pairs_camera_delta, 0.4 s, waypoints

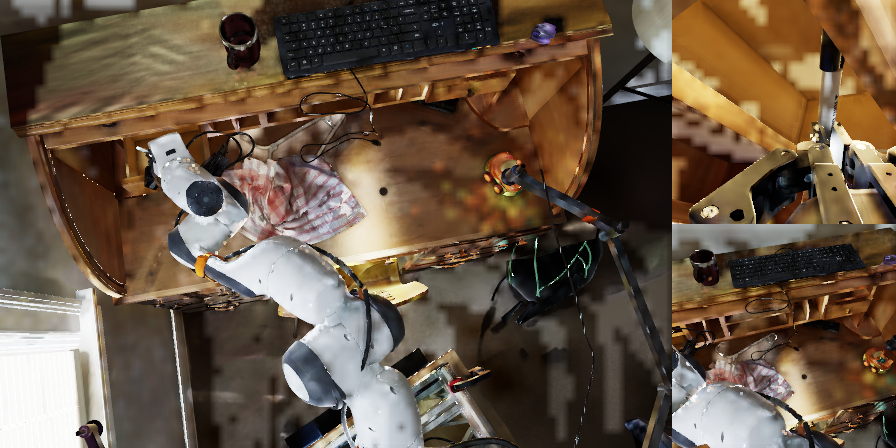R -429 -162 1206, -55 -34 76, -45 89 7, 10. Camera 1385, 0 -22 -98

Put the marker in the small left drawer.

position x=-3 y=-19 z=+18 rotation rx=-7.9 ry=+0.4 rz=+3.2 grip=-10
